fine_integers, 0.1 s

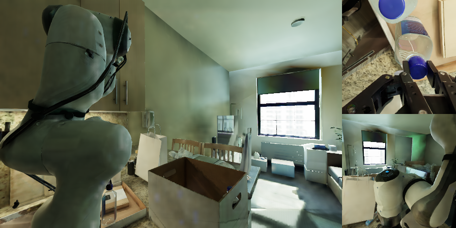R 266 327 195, 16 -13 -98, 60 80 -1, 30. Camera -105 -336 541, 80 59 1, 59 -80 -1
26630,32687,19467,9347,27894,-1103,2959

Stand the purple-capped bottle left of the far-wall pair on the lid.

26973,32683,18790,9339,27916,-994,0
